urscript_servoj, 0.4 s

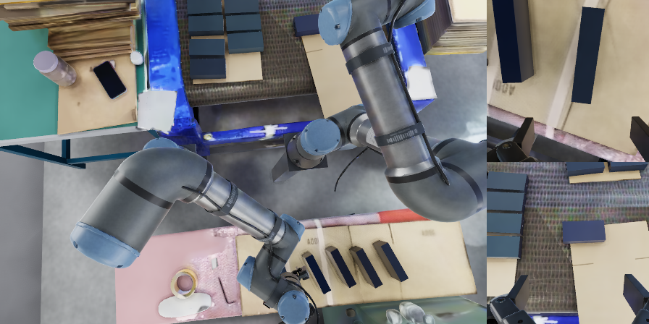R joints -73 -55 -112 -76 82 15, 381 -326 553, 48 -1 -88, 0 -100 1, 87. L joints -219 -111 -108 -46 93 32, -455 -108 202, -1 -10 -100, -31 95 -9, 87. Camera -200 16 1171, 17 -2 -98, -11 -99 0
servoj([-1.2663, -0.9565, -1.9592, -1.3198, 1.4230, 0.2537]) # right
rq_move(2) # right
servoj([-3.8224, -1.9338, -1.8841, -0.8095, 1.6286, 0.5566]) # left
rq_move(1) # left

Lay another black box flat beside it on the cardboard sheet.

servoj([-3.8294, -2.0352, -1.8284, -0.8041, 1.6024, 0.6030]) # left
rq_move(0) # left
